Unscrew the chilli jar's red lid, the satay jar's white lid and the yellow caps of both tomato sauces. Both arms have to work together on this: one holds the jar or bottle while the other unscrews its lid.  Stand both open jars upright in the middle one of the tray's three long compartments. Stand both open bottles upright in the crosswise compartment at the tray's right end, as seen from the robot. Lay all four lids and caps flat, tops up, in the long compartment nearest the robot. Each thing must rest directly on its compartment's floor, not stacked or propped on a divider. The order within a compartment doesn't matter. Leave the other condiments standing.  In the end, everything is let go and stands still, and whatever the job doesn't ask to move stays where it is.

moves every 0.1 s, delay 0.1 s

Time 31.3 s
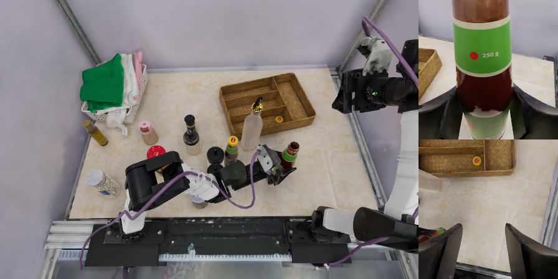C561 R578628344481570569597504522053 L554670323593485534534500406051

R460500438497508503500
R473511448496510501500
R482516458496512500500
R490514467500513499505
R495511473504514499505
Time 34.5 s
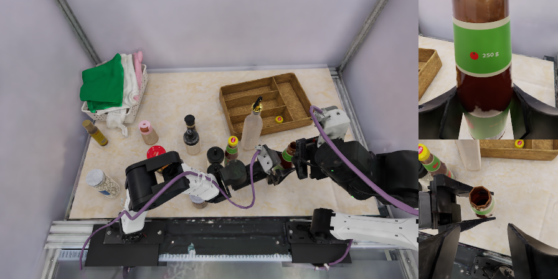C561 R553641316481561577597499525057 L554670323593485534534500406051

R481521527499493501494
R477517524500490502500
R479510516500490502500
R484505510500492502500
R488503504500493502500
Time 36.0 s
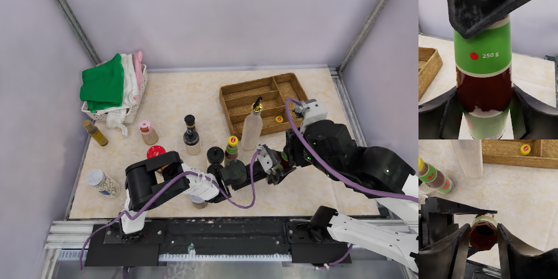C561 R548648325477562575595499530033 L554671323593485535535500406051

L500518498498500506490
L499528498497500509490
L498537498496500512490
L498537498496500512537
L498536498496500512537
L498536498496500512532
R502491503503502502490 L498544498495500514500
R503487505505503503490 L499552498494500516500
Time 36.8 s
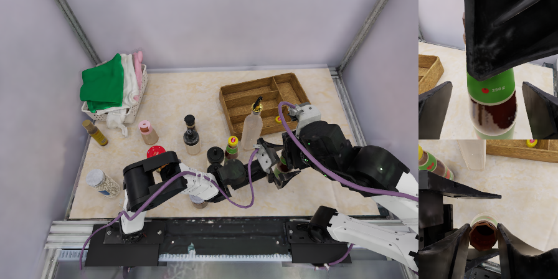C561 R547652323476566571594498533033 L554666323592480534535500406088

R502487505505503503490 L499556499494500518500
R502487504505503503490 L499556499494500518500
R501488505504503503490 L490553495494500517500
R501489505504503503490 L480548492495500515500
R501490505504503502490 L465539487496500512500
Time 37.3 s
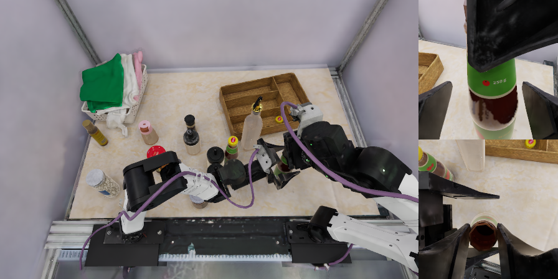C561 R547651323476565572594498533033 L553669323593484534535500406088

R499491504503502502490 L456522483497500508500
R502489516504502503490 L460486485501500497500
R505487527504502504490 L470456489504500488500
R506487545505498504490 L484459494504500488500
R502488555505491502490 L491480496502500494500
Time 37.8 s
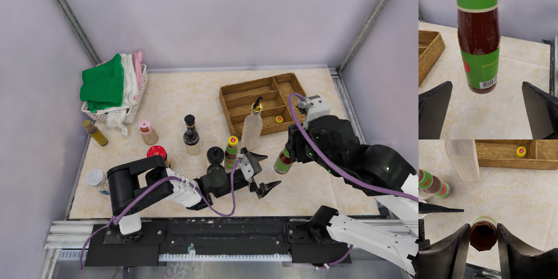C561 R551647329480561577597500525033 L540672318593487534535500406088

R498489567505486501490 L495500497
R496488574506482501490 L496511498499500504500
R500487578506484502490 L496512498498500504500
R505487579506487502490 L496512498498500504500
R508488577505490503490 L496512498498500504500
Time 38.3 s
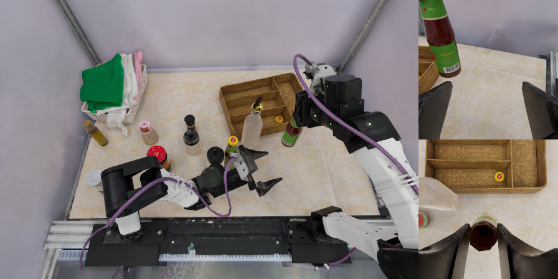C561 R560647356484561577597498522033 L539667318592481534535500406088

R511490576504492503490 L497510499499500504500
R512494573502493503490 L499506499
R513496571501493503490 L500504500
R512497568500494503490 L500504500
R512497566499494504490 L499502500
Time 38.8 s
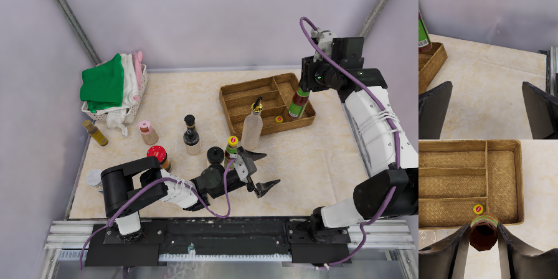C561 R570647386487562577598498519033 L538669317593483534535500406088

R510497558499494504490
R508499550497494504490
R506499541498494504490
R503497537499494504490
R500510525497493504490
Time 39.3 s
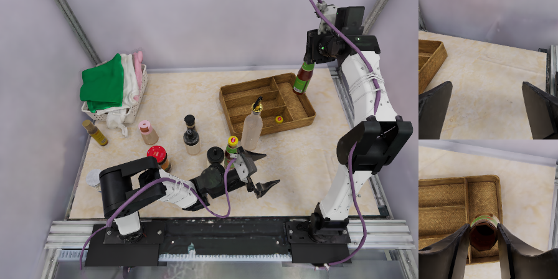C561 R580645415490560579599497515032 L538669317593484534535500406088

R497522516495494504490
R493524503494493504490
R490517496495493505490
R489507494497493504490
R489501494499493504490
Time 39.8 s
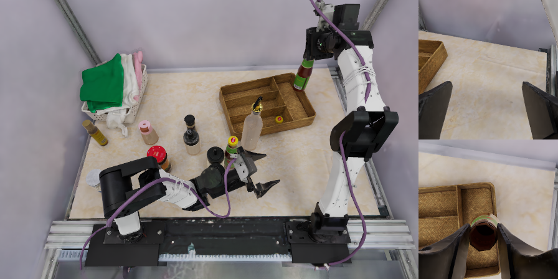C561 R582651420490563577599497514032 L538669317593484534535501406088

R489501494499493504490
R489501494499493504490
R490501494499493504490
R491500494499494504490
R493498495499496503490
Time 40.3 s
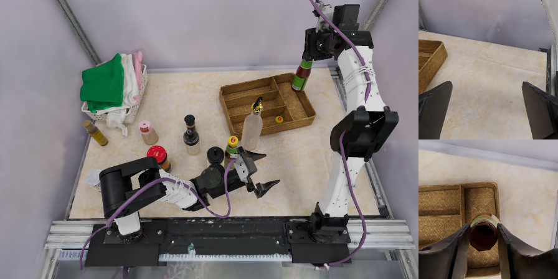C561 R580652420487563576598499518032 L538669317593484534535501406088

R496495496500498502490
R498494497
R499494497
R500494498
R500494498
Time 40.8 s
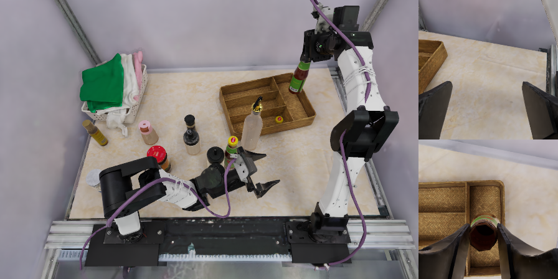C561 R579653419483564575598502521032 L538669317593484534535501406088

R501493498
R501493499
R501493500
R501494500
R501495501
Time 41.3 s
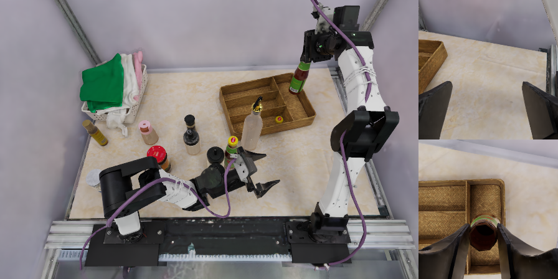C561 R579652419483564575598502521032 L538669317593484534535501406088

R501496501
R501497501
R501498501
R501498501
R501498501
R501498501
R501498501
R501498501
R501498501
hold
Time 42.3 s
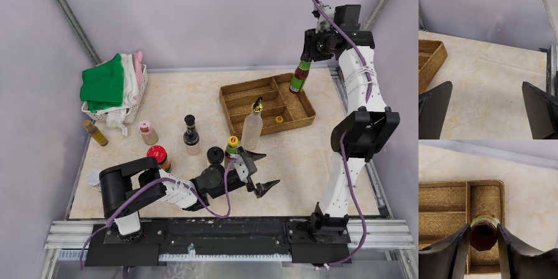C561 R579651418483564575598502521032 L538669317593484534535501406088

hold
hold
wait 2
R499503505501500500490 L498492511503486498500
R497504510 L495484521506472497500
R498506514504500499490 L494479518507464496500
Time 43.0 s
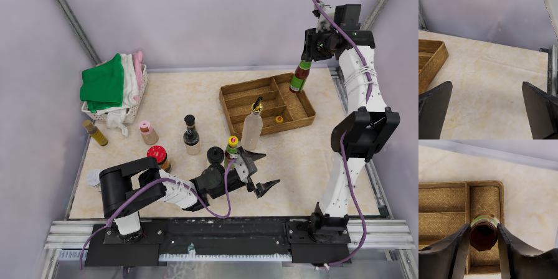C561 R579651419483563576598501520032 L538669318590484540541502409088

R498510518506500499490 L493475515506461495500
R497527516504499500490 L490476509503460496500
R497540512 L485479504501460497500
R496547506 L480486496497461499500
R495544503 L477493490494463501500
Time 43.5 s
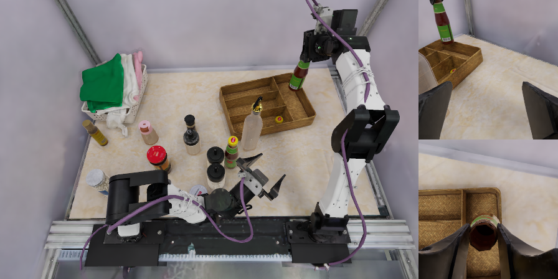C561 R580658422484562577598500520032 L536661315567477570573505432088

R495538501501499500490 L479499485492470503500
R495533499501499500490 L483502481492476503500
R495525499501499500490 L492502487495486502500
R496521499501499500490 L501502492498494501500
R496518499 L504502499
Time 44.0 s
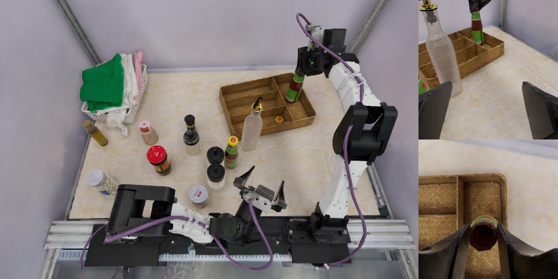C561 R579671420484564575598501520032 L532660308550482585586501450088

R496516499 L505500501
R496512499 L506499500
R496512498 L506499500
R495512498 L506499500
R496513497 L505500500
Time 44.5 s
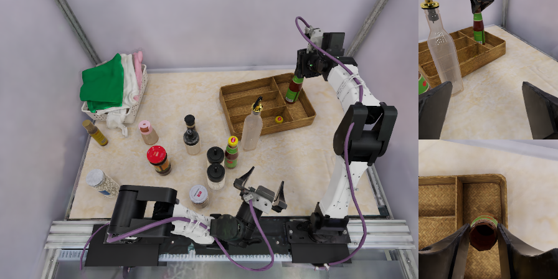C561 R579672421484562577598501520032 L532660308549482586587501451088

R495513497498499500518 L503501500
R496513497498499500518 L501502500
R496512497498499500517 L501502500
R498523492493499501500 L501503501
R498538490488499501500 L501502500
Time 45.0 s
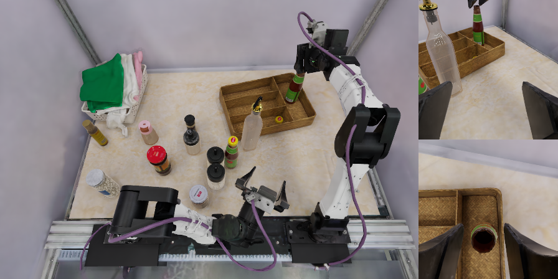C561 R580665423485554583598498520049 L533660308548482586587501451088

R498541489487499501500
R498535491488500501500
R498521485488499501500
R500505479489499501500
R501479472492499501500
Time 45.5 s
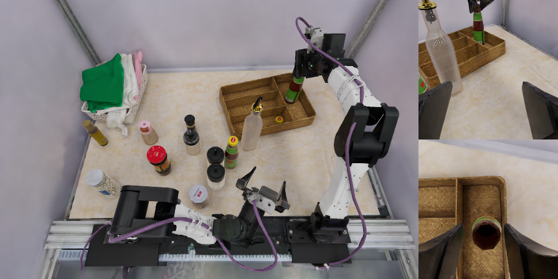C561 R579672420484562577598501520049 L533660308549483586587502451088

R502455469495499501500
R489435462500497500500
R478419456505495499500
R465421444507492499500
R454434436506489499500
